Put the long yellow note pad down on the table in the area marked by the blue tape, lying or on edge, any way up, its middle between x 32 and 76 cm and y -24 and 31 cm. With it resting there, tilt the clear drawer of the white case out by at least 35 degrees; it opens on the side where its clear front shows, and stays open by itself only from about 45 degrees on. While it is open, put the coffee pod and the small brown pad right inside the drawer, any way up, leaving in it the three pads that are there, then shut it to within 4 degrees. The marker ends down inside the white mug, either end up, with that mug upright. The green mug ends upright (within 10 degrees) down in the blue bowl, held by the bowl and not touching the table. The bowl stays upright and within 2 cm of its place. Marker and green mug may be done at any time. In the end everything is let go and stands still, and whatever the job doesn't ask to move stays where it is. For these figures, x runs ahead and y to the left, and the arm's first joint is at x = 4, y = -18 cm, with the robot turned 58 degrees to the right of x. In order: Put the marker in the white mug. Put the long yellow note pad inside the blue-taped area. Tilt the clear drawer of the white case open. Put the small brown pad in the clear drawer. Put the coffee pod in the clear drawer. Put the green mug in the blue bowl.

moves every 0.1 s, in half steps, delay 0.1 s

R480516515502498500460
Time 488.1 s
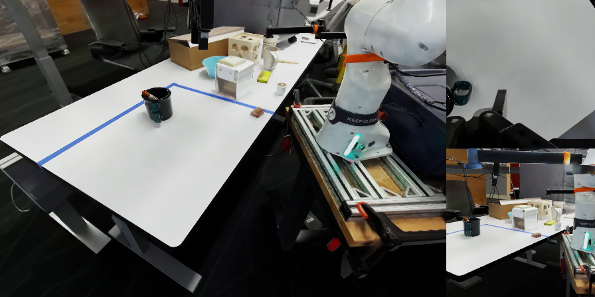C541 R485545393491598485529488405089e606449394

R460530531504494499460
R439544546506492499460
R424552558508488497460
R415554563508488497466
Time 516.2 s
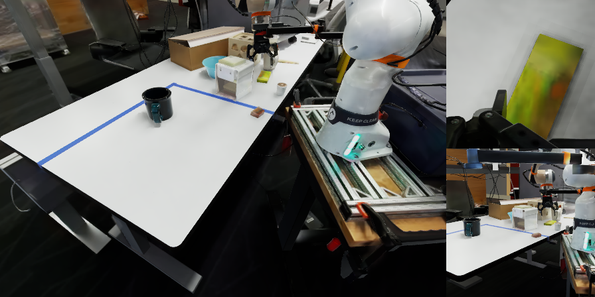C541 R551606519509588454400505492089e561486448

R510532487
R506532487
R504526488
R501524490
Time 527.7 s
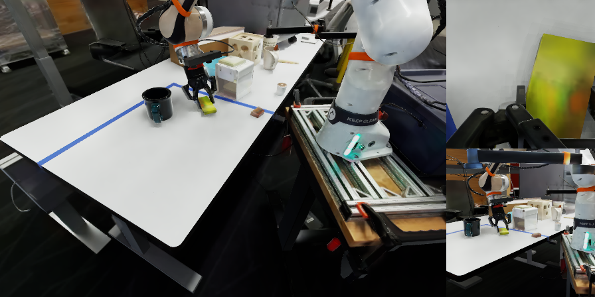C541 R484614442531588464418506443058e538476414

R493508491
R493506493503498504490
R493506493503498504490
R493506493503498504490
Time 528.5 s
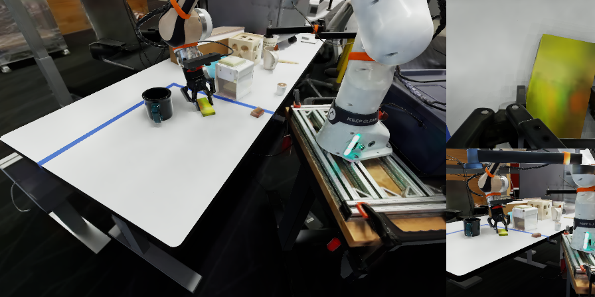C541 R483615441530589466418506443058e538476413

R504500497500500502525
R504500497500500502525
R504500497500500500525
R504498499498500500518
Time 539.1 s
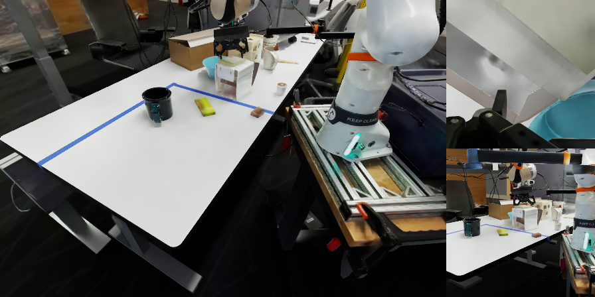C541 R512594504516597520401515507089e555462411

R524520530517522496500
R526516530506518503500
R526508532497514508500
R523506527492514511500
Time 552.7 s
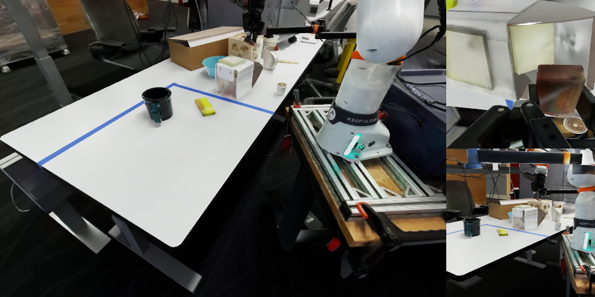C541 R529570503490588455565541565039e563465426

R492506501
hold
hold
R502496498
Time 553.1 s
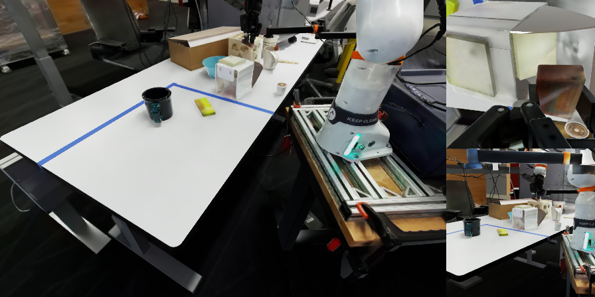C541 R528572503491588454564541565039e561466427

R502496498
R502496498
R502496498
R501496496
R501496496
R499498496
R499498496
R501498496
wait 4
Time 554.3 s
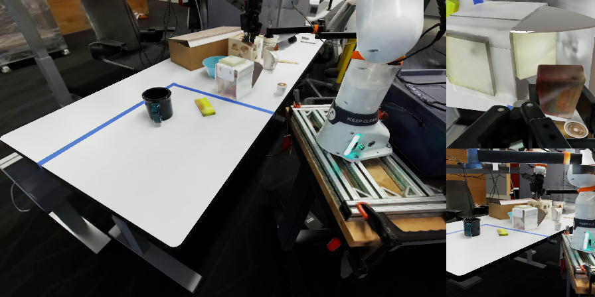C541 R528571503490588454564541565039e561466426

hold
hold
hold
hold
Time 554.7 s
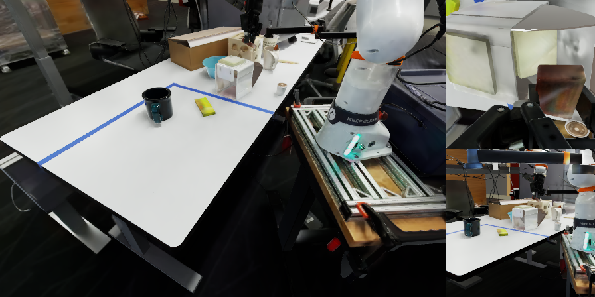C541 R528571503490588454564541565039e561466426

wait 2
R497530496
R495560491
R495568491
R495582491
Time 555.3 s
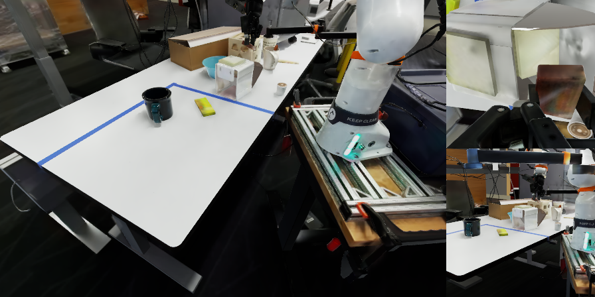C541 R528575500490588453564542564039e561466426

R493586495
R492584497
R494562503
R494554501
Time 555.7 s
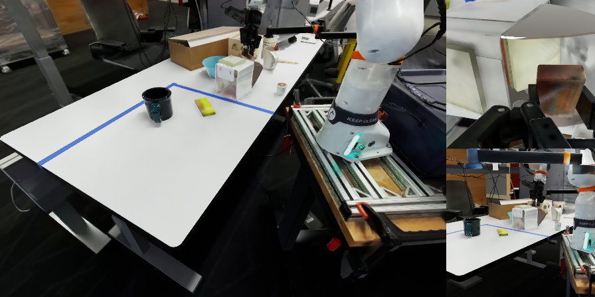C541 R528585498490588453564542564039e559467427

R494546501
R494544501
R494540501
R494538503
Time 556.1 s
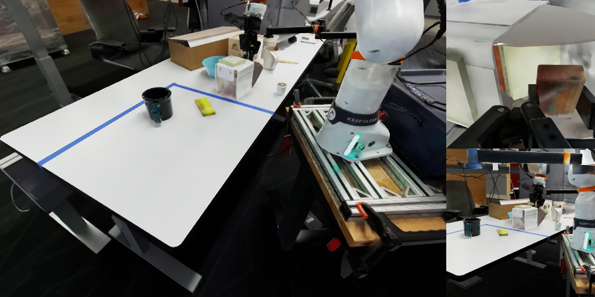C541 R528589496490588453564542564039e557468427

R494536503
R494536503
R494536503
R494534503
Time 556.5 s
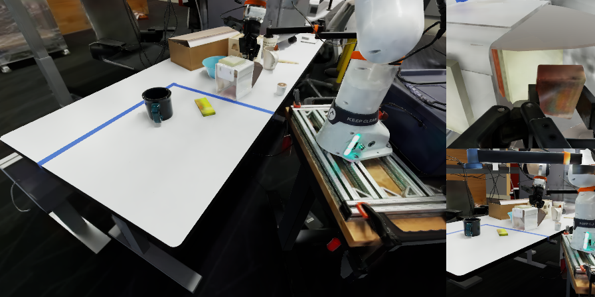C541 R527592494490588453564542564039e557469427

R495530507
R497524510
R496520514
R496518514
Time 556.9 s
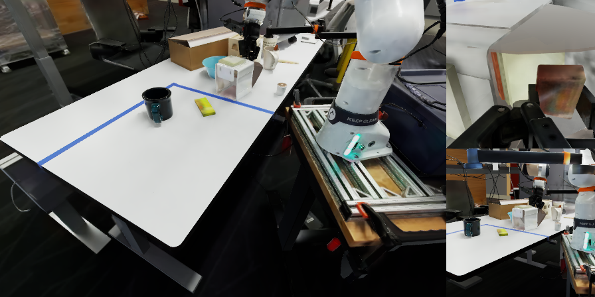C541 R527593494490588453564542564039e556469427

R496518514
R496518514
R496516512
R497512508
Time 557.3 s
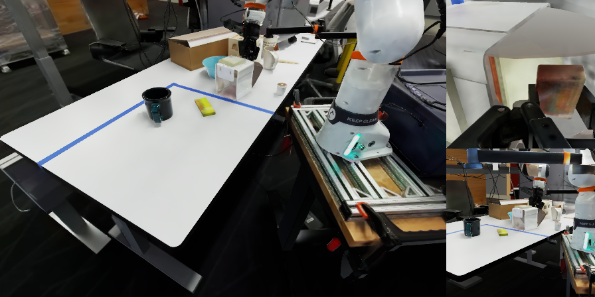C541 R527594494490588454564541565039e556469427

R497506508
R499500506
R499498506
R499496506
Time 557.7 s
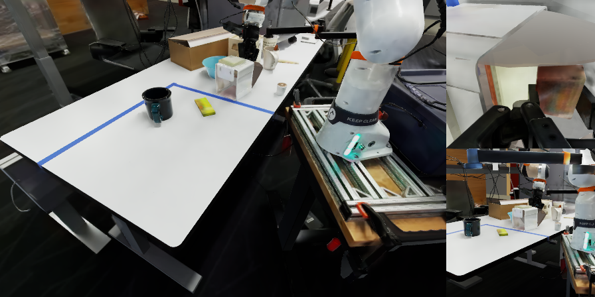C541 R527596495490588454564541565039e555470427

R499498504
hold
hold
hold
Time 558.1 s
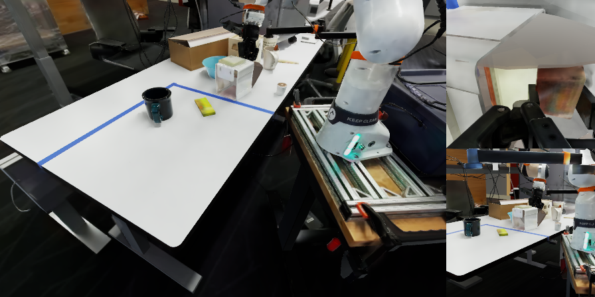C541 R527596496490589455564540565039e555470428

hold
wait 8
R500498498500500500514
R500498498500500500511
R500498498500500500511
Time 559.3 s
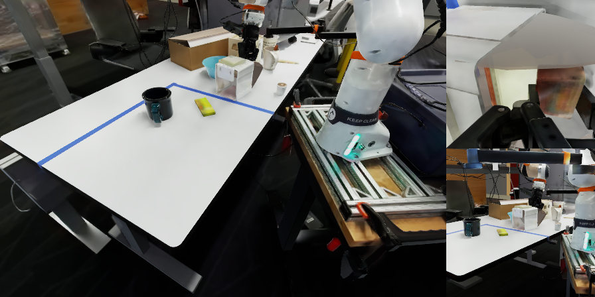C541 R526596495490588454564541565045e555470428

R500498498500500500505
hold
hold
hold
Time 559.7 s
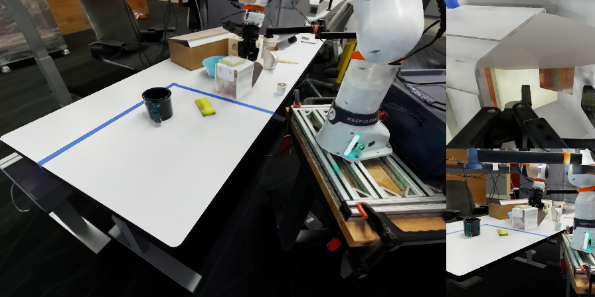C541 R526596495490588454564541565050e555470428

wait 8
R503476510
R505454521
R506412533501496506500
R507380541502490512500
R491370507512470530500
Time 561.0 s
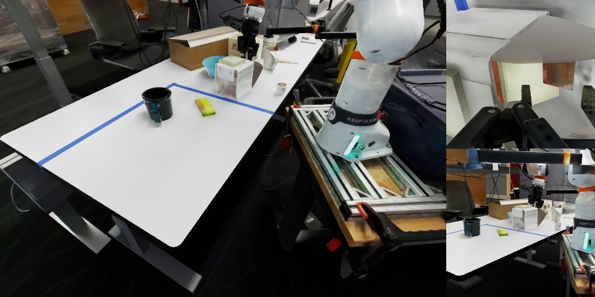C541 R525587499487588454562543566050e558467426

R478376471520452545500
R487408434535438539500
R502440409549430527500
R519476402561428510500
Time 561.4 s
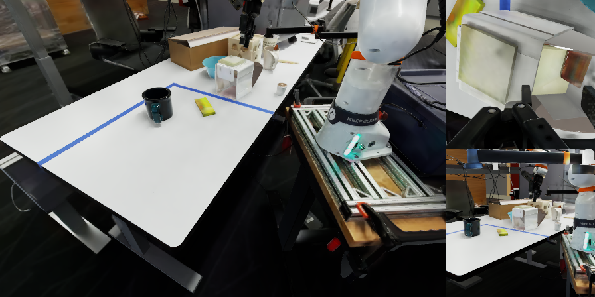C541 R522570497481591462533542584050e569459418

R528494397565428499500
R540508398566430489500
R549514404567432483500
R578536414557446483500
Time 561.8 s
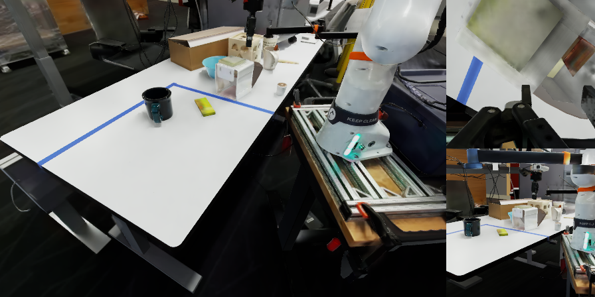C541 R528570485499599488499512599050e588450404

R601554421549456484500
R625576444531480494500
R636588462518498502500
R630590481503514510500
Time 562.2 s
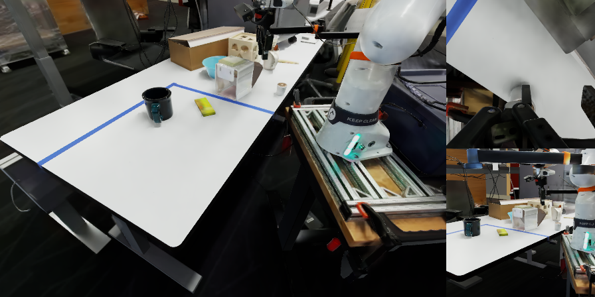C541 R546580476508599506484495599050e602449396

R622588494494522515500
R596572505492520515500
R573562510492518513500
R537542511497510510500
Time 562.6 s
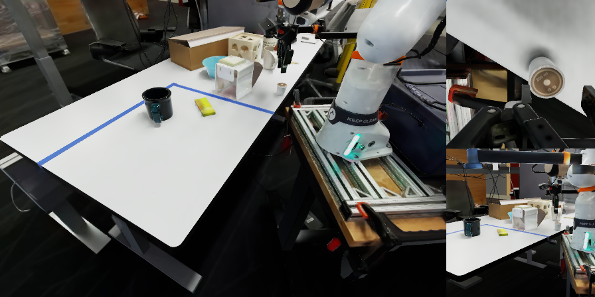C541 R564591475502600500497500600050e606449395

R515528510499504504500
R499518508
R495512507
R493510507
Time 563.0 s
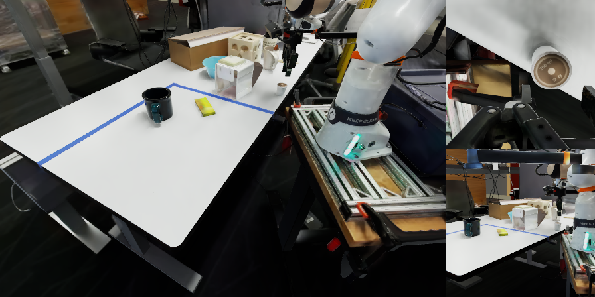C541 R567593475501600498500502600050e605449397

R493508509
R495508505
R496508501
R496506499
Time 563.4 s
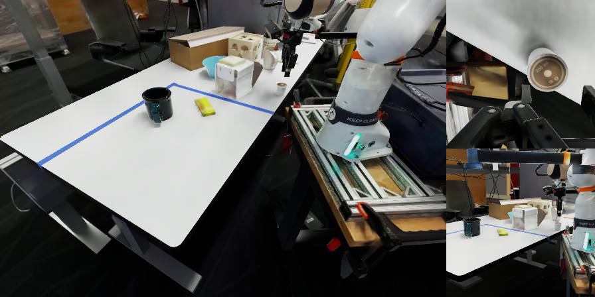C541 R566594476500600500499500600050e604449398

hold
hold
hold
hold
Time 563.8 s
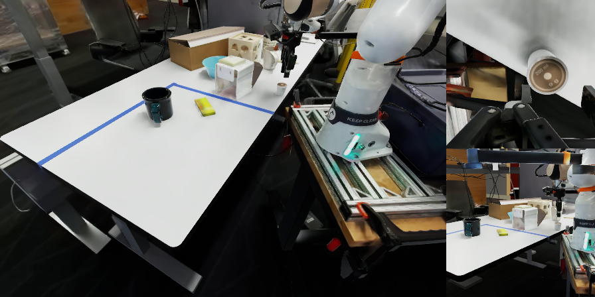C541 R566594476501600500499500600050e603449399

hold
R498526498500500502519
R497548496500500502519
R499554496500500500516
R502558498501500496506
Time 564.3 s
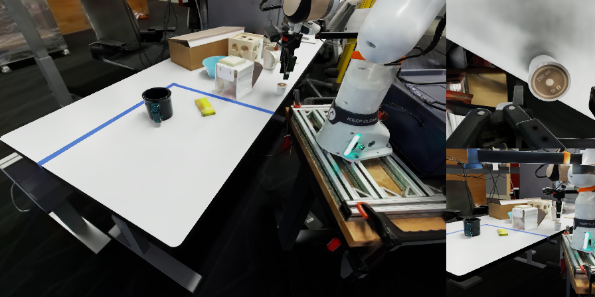C541 R565597475498600500499500600066e600449401

R504554503
R505548505
R505542505
R505528505
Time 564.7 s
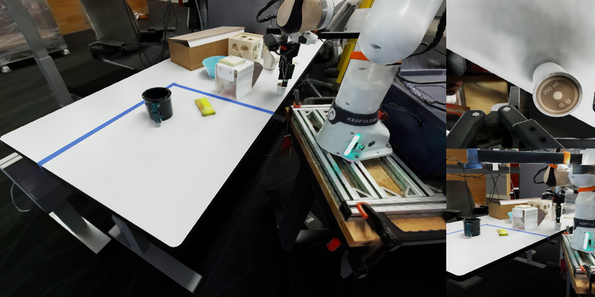C541 R565605475498600500500500600068e591450406

R505524505
R503520506
R499520506
R497520506
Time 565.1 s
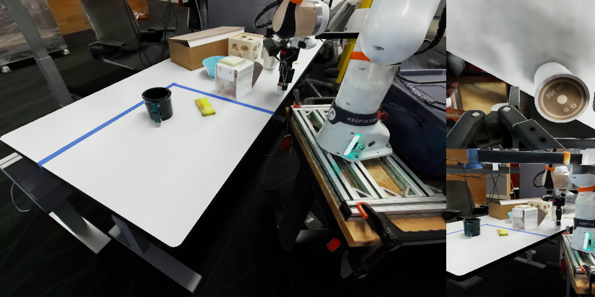C541 R566609475499600500500500600068e585451409

R495522505
R495518505
R495512505
R497508508
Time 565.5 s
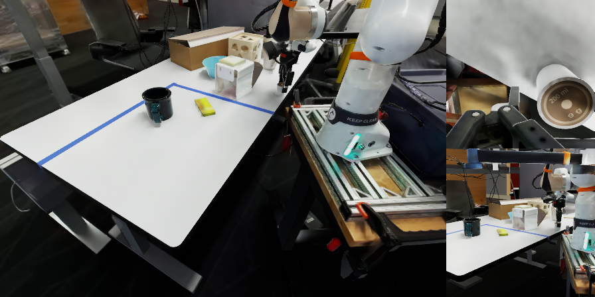C541 R566611474499600500500500600068e581452410

R495504507
R495500507
R493500507
R495500505
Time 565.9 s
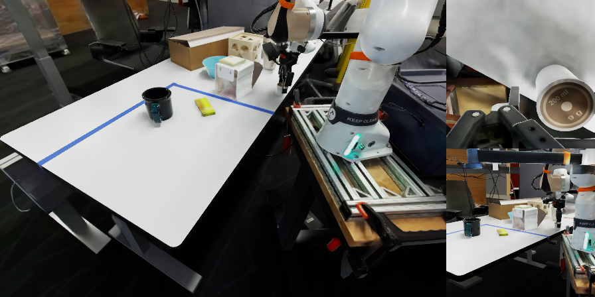C541 R566611475500600501499499600068e580453411

hold
hold
hold
hold
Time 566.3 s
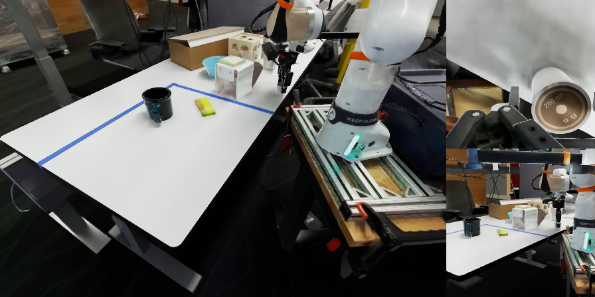C541 R565612476500600501499499600068e579453411

hold
hold
R499500496498500500460
R498500498498500500460
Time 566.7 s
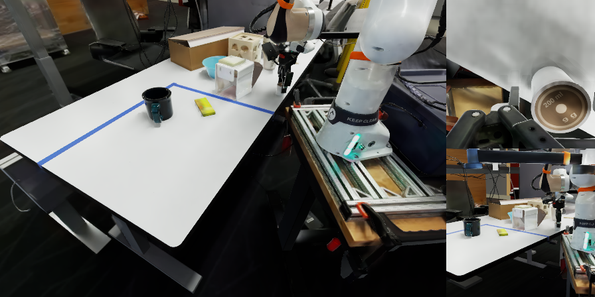C541 R565612476500600501499499600066e579453411

R498500498498500500460
R498498500500500500460
R500500500500500500460
R500500498500500500461
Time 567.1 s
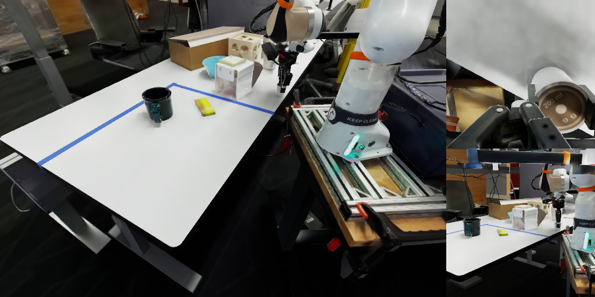C541 R565612476500600500499500600040e579453411

R500500498500500500461
R500500498500500500461
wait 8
R500468498
R500434498
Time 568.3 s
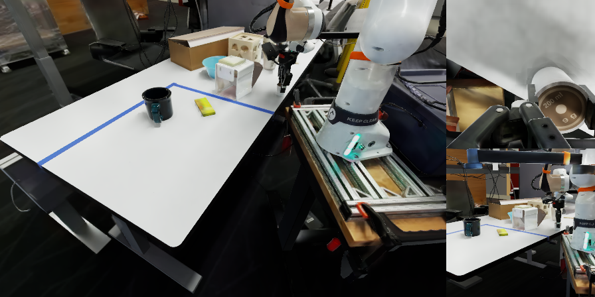C541 R566612476501600500498500600040e581452411

R473396492501504496490
R441366486501508496490
R406360479501512490490
R388366479502512484490
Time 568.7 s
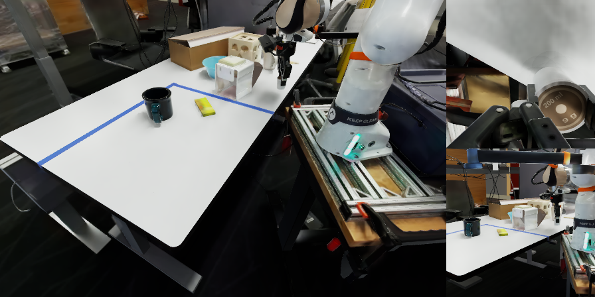C541 R561598474508600498499502600040e594450404

R381376484501516478490
R380386492499518476490
R387384513490528483490
R393380530483536490490
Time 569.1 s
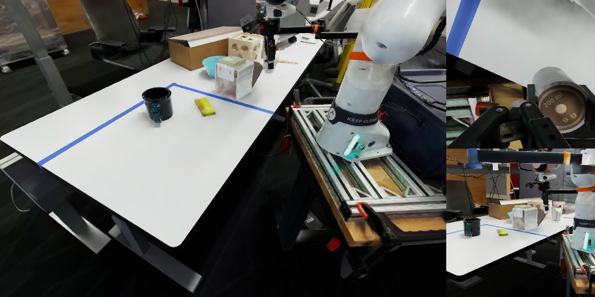C541 R544579470518598496508502600040e599449399

R412378557474544500490
R423378576469550506490
R437394590464554509490
R448408600462554511490
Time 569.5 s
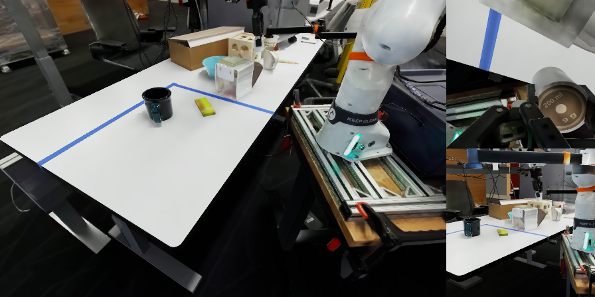C541 R534562476514597481529515595040e592449401

R458444601462554509490
R462474602464554509490
R467520598465554505490
R473552597466554501490
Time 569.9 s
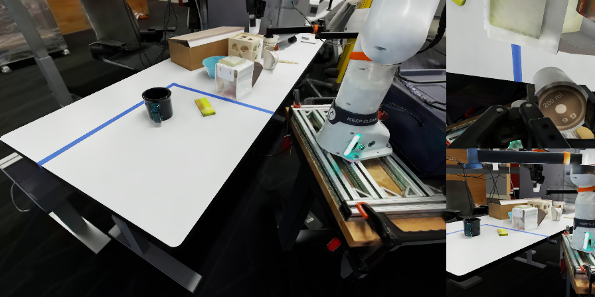C541 R530551489496591458557536574040e578454412

R480586590468554498490
R485608585471552494490
R487602569474544495490
R488588557481534493490
